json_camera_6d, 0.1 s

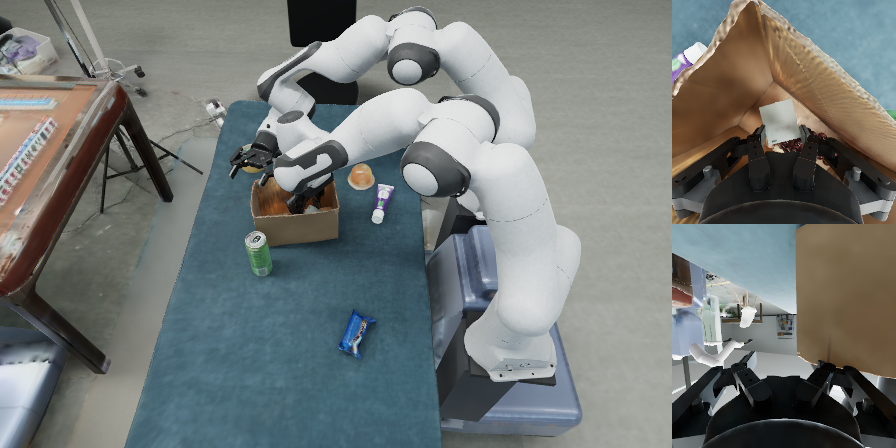R -256 -125 1269, -36 81 -46, 93 28 -23, 85. L -79 -37 1323, 10 69 72, -68 58 -46, 52. Camera 1101, 0 -61 -79
{"right": {"position": [-0.256, -0.125, 1.269], "rotation": [0.052, 0.509, 0.859, 0.932, 0.285, -0.225], "gripper": 0.085}, "left": {"position": [-0.079, -0.037, 1.323], "rotation": [0.729, 0.443, -0.522, -0.677, 0.577, -0.457], "gripper": 0.052}}

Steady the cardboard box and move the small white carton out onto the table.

{"right": {"position": [-0.254, -0.124, 1.271], "rotation": [0.056, 0.501, 0.864, 0.933, 0.283, -0.224], "gripper": 0.085}, "left": {"position": [-0.079, -0.061, 1.280], "rotation": [0.737, 0.460, -0.495, -0.671, 0.587, -0.453], "gripper": 0.012}}
